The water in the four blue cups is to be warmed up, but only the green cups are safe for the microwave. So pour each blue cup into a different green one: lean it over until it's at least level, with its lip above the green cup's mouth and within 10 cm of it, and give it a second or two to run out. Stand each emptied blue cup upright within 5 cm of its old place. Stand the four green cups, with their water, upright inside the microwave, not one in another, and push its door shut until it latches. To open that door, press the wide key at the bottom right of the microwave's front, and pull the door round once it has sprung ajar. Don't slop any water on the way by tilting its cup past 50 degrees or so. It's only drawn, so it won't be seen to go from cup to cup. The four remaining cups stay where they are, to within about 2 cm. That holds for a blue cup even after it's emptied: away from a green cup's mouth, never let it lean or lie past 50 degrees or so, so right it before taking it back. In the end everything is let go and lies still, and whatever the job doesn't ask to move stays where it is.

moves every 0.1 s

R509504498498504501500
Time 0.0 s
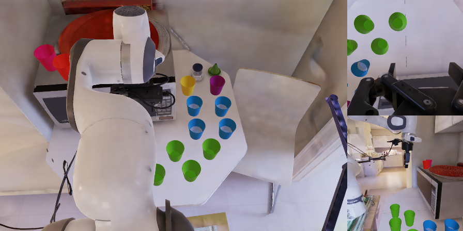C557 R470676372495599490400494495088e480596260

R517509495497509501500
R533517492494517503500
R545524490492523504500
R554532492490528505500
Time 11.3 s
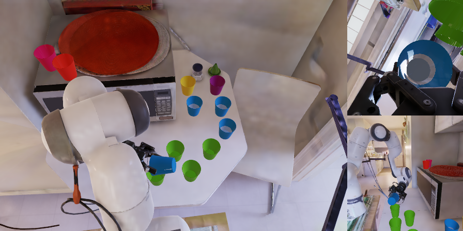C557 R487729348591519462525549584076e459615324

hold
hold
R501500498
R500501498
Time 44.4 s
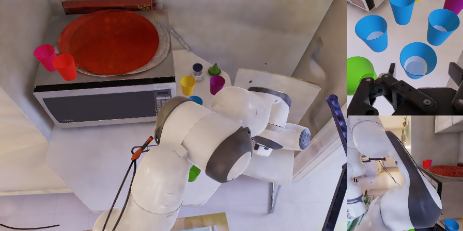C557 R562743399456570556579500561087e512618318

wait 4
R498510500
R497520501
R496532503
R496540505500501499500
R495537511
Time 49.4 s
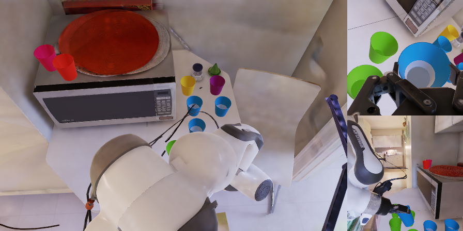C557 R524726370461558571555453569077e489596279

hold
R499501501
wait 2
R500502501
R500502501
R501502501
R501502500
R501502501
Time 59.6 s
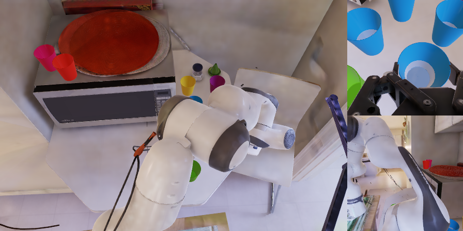C557 R557756406457571556579500561079e513625325

R500500499500500500511
R500500499500500500506
hold
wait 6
R506493490
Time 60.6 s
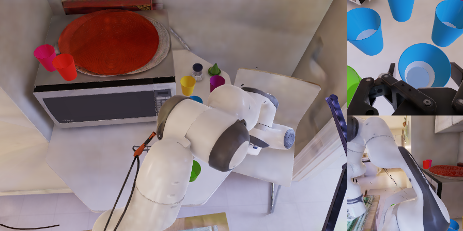C557 R557756406457571556580500561088e513625325

R512487482
R513468484500501500500
R509450489500502501500
R498453520500507502500
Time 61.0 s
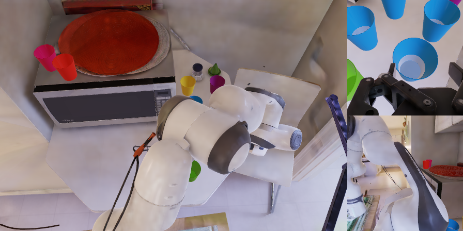C557 R563750405461571558582497558088e512623324

R488464547499513503500
R483481561498516503500
R483495569498517503500
R487502557498515502500
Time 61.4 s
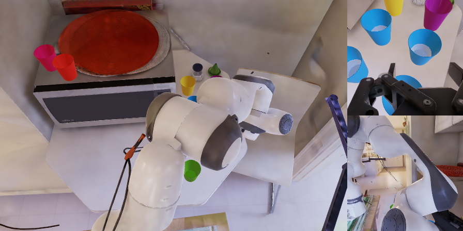C557 R559742421469570564589498546088e507620324

R495505545498512502500
R502506526498508502500
R505504515499505502500
R506503508499504502500
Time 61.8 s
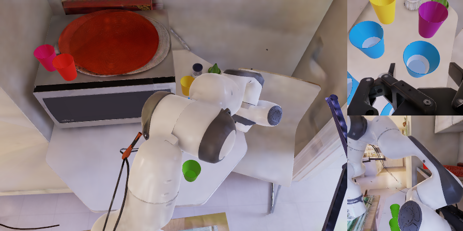C557 R558743428473571565591498540088e505622327

R505501506500503502500
R504501505500503502500
R503501505500502502500
R503501504
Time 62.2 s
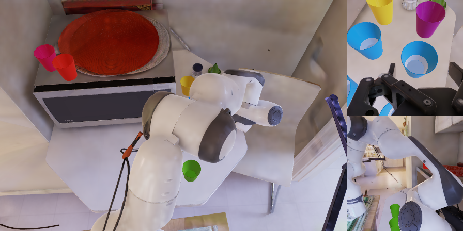C557 R559743429473571565592499539088e506623328

R502501503
R500501502
hold
hold
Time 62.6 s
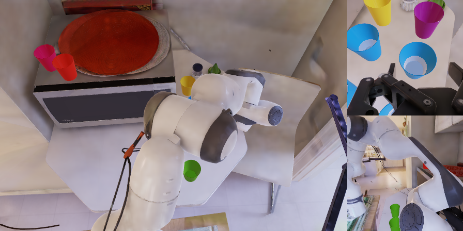C557 R559743430473571566593500538088e506624328

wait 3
R499509500
R499519501
R498531504
R498539507
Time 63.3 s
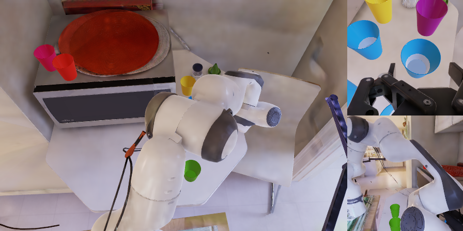C557 R558748430473571565593502538088e507626330

R497534513
R496527518
R496517523
R496511525
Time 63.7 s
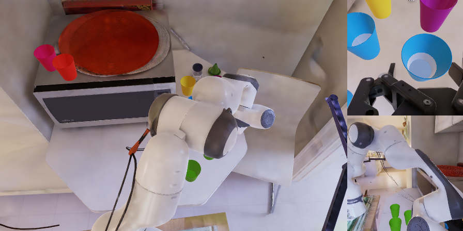C557 R556756434472571564593502538088e508631334

R498506518
R499504512
R501503506500500498460
R501501503500500499460
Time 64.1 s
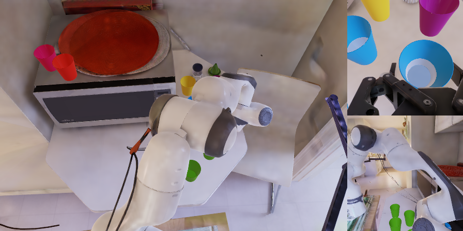C557 R555757437472571565592501538080e509634335

R500501502500500499460
R500501502500500499460
R500501502500500499460
R500501501500500499460
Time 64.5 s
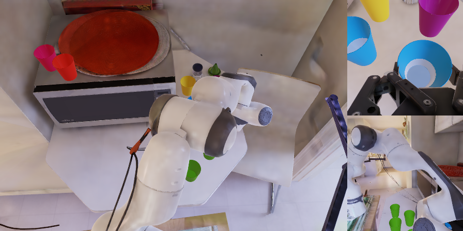C557 R555757438472571565592501538076e509634335

hold
hold
hold
hold
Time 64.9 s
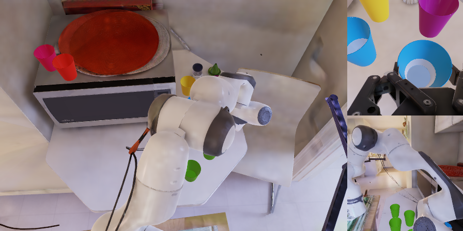C557 R555757438473571565592501538076e508634336

R501486497
R502472496
R501448494
R498426493500500500490
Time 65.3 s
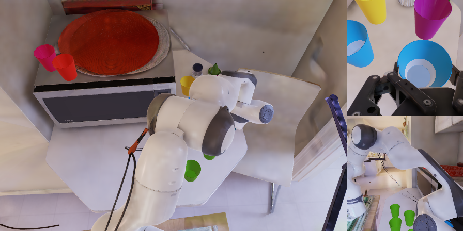C557 R557754438474571565593499538076e507633335

R493413477501498497490
R488408459502496494490
R483428431504493488490
R481448410506491484490
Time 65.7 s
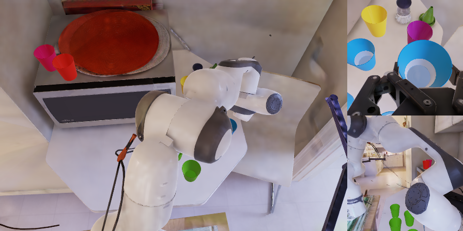C557 R560730433480570568591488539075e502618324

R477474395507489480490
R475490390508488478490
R475497397509488479490
R476498407509489481490
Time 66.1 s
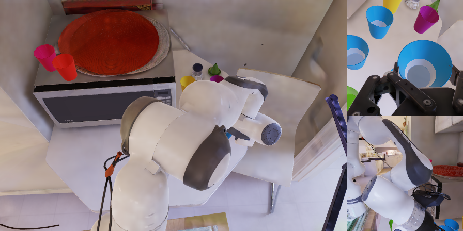C557 R558729405489569571582466546075e498606308

R479494428508491485490
R482491446507493488490
R484488467505495493490
R486488482504496496490
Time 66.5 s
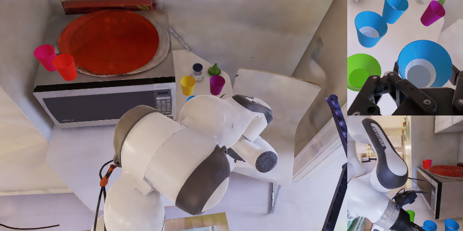C557 R556730391492567573576456548075e496601299

R489488490503497498490
R491489494502498498490
R492490494502498499490
R492491494
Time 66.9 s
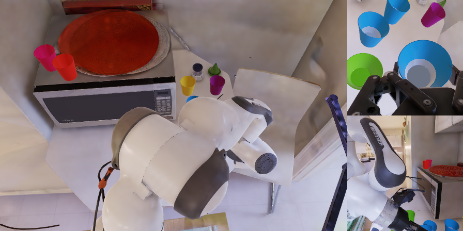C557 R555729390492567574574455549075e495601297

R493491495
R494493496
R497495498
R498499499
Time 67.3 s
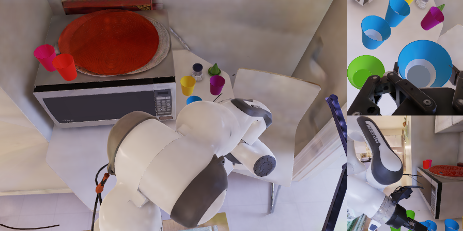C557 R553726388492566575574453549075e494599294

hold
R500503500
R501503501
R501503501
R501503501
R502503501
R502503501
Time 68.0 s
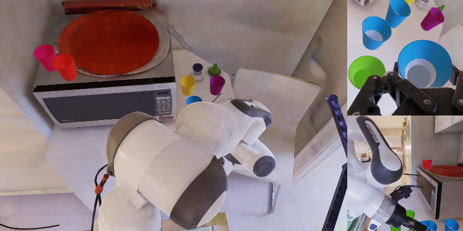C557 R553726388492565575574453549075e494599294

R502503501
R502502501
R502501501
R502500502
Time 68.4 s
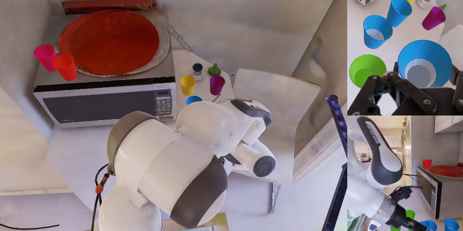C557 R553727388491566575573454550075e494599294

R502499502
R502499502
hold
hold
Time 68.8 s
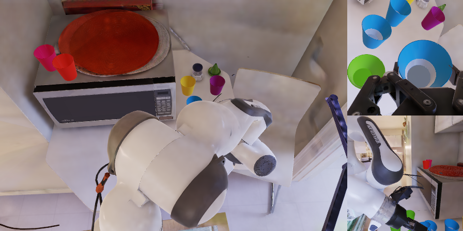C557 R554727388492566575573453550075e494599295

hold
hold
hold
R496501499502499496490
R493503498504497492490
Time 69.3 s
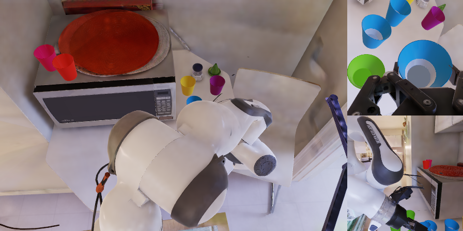C557 R554727388492566575573453550075e494600295

R487505496507494484490
R481508493509492479490
R479509493511490474490
R480507494512488471490
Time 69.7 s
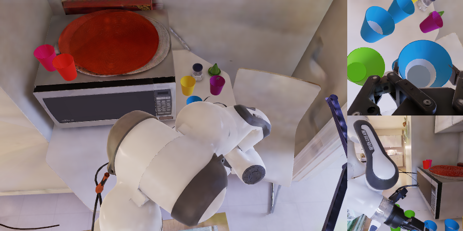C557 R551730388498561580558436551075e494600295

R483504496513487469490
R486502497514487468490
R489501496514488467490
R492501495514488467490
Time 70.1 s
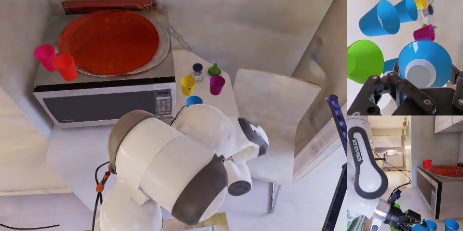C557 R547731388502549587528416547075e495600296

R493500493514489466490
R494500493514489466490
R494499492514490466490
R494499491514491466490
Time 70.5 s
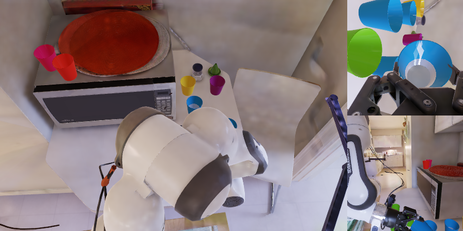C557 R544730388502536593495407536075e497601298

R494499490514491466490
R494499489514491466490
R495499489513492468490
R495500490511493471490
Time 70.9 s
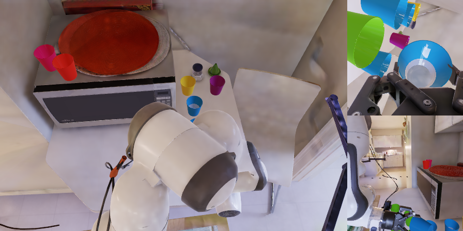C557 R542730386501522598464409520075e501604303

R495500491509494476490
R495500492507495481490
R497499493504497487490
R499498494503499491490
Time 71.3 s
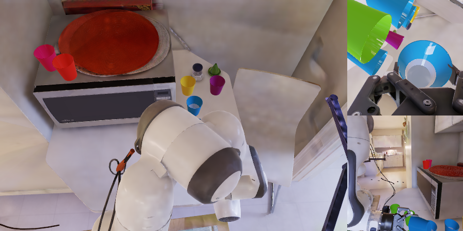C557 R540731385498516599451414513075e504607306

R500497495502500493490
R500497496502500494490
R501497495501500495490
R500498495501501497490
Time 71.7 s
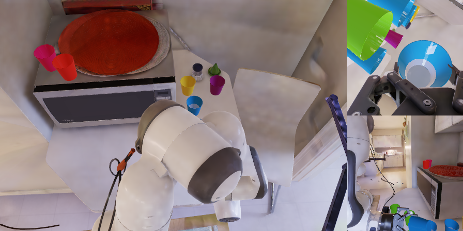C557 R541730385498515599447416512075e504607306

R499499496
R498499497
R499499499
hold
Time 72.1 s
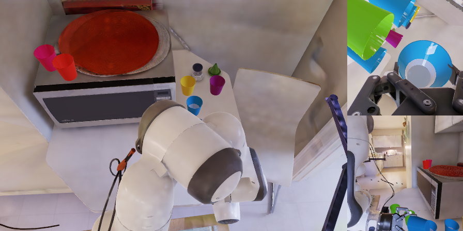C557 R540730384499515599446417512075e504607306

R501498500
R501498501
R501498501
R501498501
R501498501
R501498501
R501498500
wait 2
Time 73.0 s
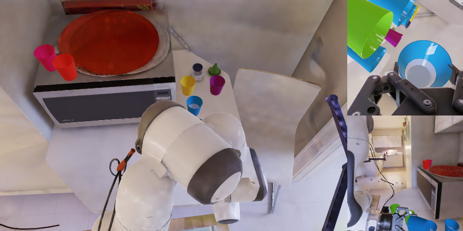C557 R540730384499514599446417511075e504607306

hold
hold
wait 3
R502501501498501504490
R503502502496503508490
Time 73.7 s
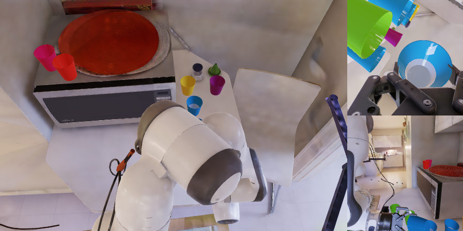C557 R541730384500514599448416512075e504606305

R505502504493506515490
R506503505490508521490
R505502508488509526490
R505500509487510529490
